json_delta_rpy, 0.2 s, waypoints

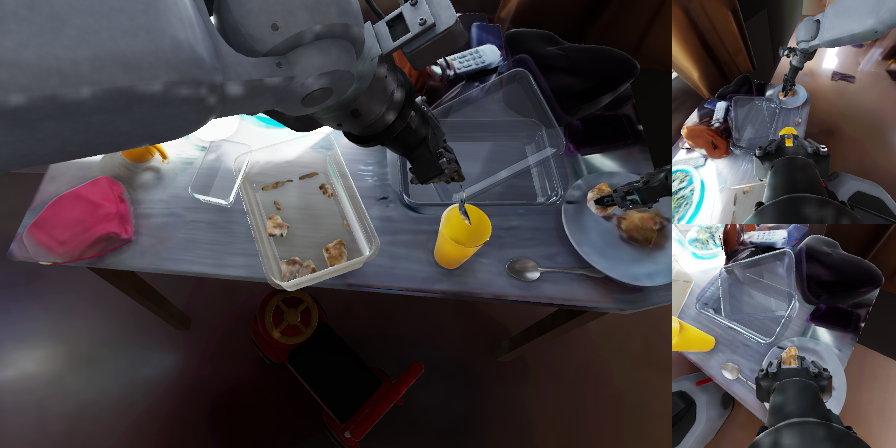R 663 -485 69, 31 22 -92, 53 -84 -2, 36. L 553 -183 270, 19 -58 -79, -96 -30 -2, 14. Camera 259 -68 697, 45 5 -89, 9 -100 -1

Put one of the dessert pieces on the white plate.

{"right": {"position": {"x": -0.1, "y": -0.1, "z": -21.5}, "rotation": {"roll": -0.1, "pitch": 0.1, "yaw": 0.1}, "grip": 0.37}, "left": {"position": {"x": -1.3, "y": -3.5, "z": -38.6}, "rotation": {"roll": 1.0, "pitch": 0.0, "yaw": 0.0}, "grip": 0.00}}
